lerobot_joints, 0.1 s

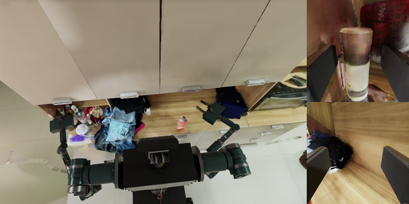R joints -96 101 145 -118 92 101 -75, 438 -359 303, 71 70 -1, 70 -71 1, 56. L joints 87 81 -117 -94 122 -17 -130, 512 678 275, 97 23 -1, 23 -97 0, 47. Camera -135 19 1393, 50 -3 -86, -10 -99 -2
{"right_j1.pos": -96.4, "right_j2.pos": 100.8, "right_j3.pos": 145.4, "right_j4.pos": -117.8, "right_j5.pos": 91.9, "right_j6.pos": 100.6, "right_j7.pos": -74.8, "right_grip.pos": 70, "left_j1.pos": 87.3, "left_j2.pos": 81.0, "left_j3.pos": -116.8, "left_j4.pos": -94.2, "left_j5.pos": 122.5, "left_j6.pos": -16.9, "left_j7.pos": -130.4, "left_grip.pos": 59}

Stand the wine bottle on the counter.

{"right_j1.pos": -96.4, "right_j2.pos": 100.8, "right_j3.pos": 145.4, "right_j4.pos": -117.8, "right_j5.pos": 91.9, "right_j6.pos": 100.6, "right_j7.pos": -74.8, "right_grip.pos": 70, "left_j1.pos": 87.3, "left_j2.pos": 81.0, "left_j3.pos": -116.8, "left_j4.pos": -94.2, "left_j5.pos": 122.5, "left_j6.pos": -16.9, "left_j7.pos": -130.4, "left_grip.pos": 51}
